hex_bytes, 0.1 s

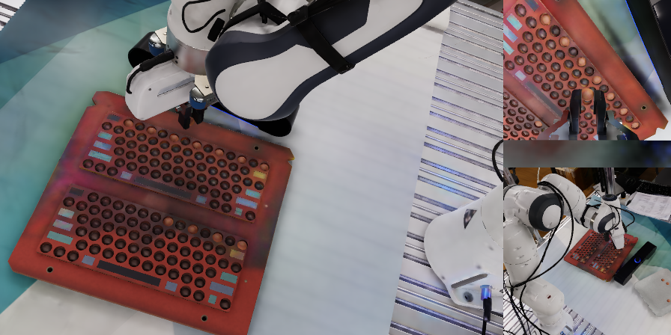R 17 630 424, -2 100 -2, 81 3 58, 14. Camera 733, 15 87 48, 98 -18 0

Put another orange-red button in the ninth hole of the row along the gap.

78D76B8038027FF8B1E08
